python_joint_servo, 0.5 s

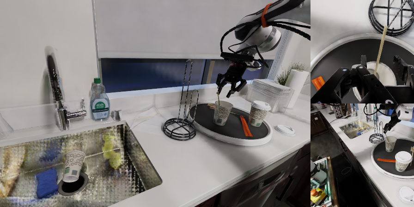R joints -10 31 -3 -82 27 96 51, 645 -36 193, -15 47 -87, 95 31 0, 44. Camera 112 534 421, 85 -34 -40, -34 -94 7
arm.servo_j([-0.181, 0.535, -0.061, -1.428, 0.472, 1.676, 0.891])
arm.gripper.move(0.044)

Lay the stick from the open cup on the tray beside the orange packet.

arm.servo_j([-0.182, 0.541, -0.058, -1.412, 0.479, 1.668, 0.905])
arm.gripper.move(0.045)
